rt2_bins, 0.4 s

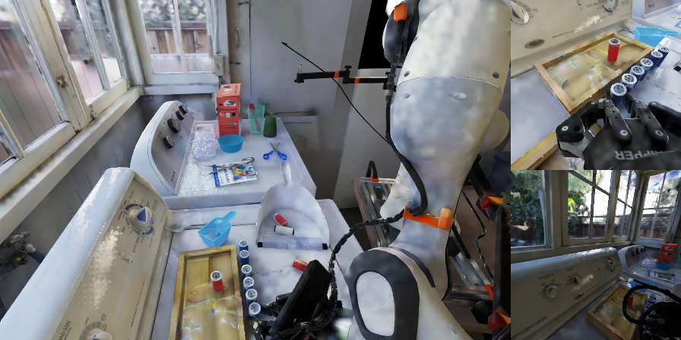R 420 413 37, 74 -38 -55, -44 -90 2, 26. Camera 385 679 558, 12 -83 -54, -99 -15 0

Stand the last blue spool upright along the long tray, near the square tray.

0 128 128 128 128 128 128 180
